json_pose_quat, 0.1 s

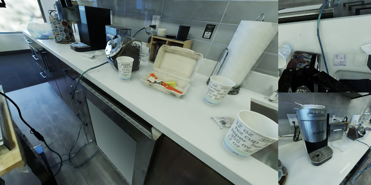R 460 4 305, 14 -7 -99, 11 99 -5, 89. Camera 206 -686 302, 64 53 -56, 68 -73 9
{"arm": {"position": [0.460, 0.004, 0.305], "rotation": [0.074, 0.051, 0.996, -0.029], "gripper": 0.089}}

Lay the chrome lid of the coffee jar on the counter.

{"arm": {"position": [0.480, -0.026, 0.299], "rotation": [0.144, 0.082, 0.985, -0.034]}}
